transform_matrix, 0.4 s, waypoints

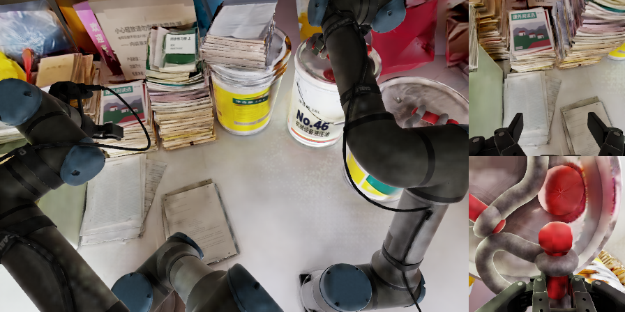R 722 -313 426, 20 24 -95, -75 66 1, 25. L 372 352 421, 46 0 -89, 3 -100 2, 87. Camera -86 9 1005, 55 -2 -84, -4 -100 -1
right matrix: -0.626 -0.752 0.203 0.722 -0.713 0.659 0.240 -0.313 -0.314 0.005 -0.949 0.426; gripper: 0.025
left matrix: 0.890 0.031 0.455 0.372 0.037 -0.999 -0.003 0.352 0.455 0.019 -0.890 0.421; gripper: 0.087

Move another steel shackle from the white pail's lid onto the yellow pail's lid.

right matrix: -0.598 -0.781 0.182 0.701 -0.631 0.598 0.495 -0.309 -0.495 0.181 -0.850 0.492; gripper: 0.000
